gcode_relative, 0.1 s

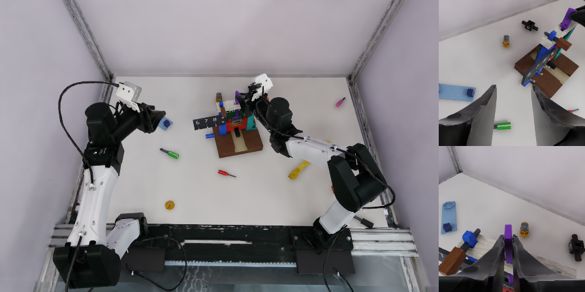R 429 -28 256, 81 58 3, 58 -81 0, 8. L 319 232 319, 82 -55 -15, -54 -84 11, 36. Camera -185 27 990, 49 1 -87, 1 -100 -1

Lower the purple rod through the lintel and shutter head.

T1 G91 G1 X0.1 Y-0.1 Z0.0 A0.0 B0.0 C2.2 S0.0
T2 G91 G1 X0.0 Y0.0 Z0.0 A0.0 B0.0 C0.0 S35.2
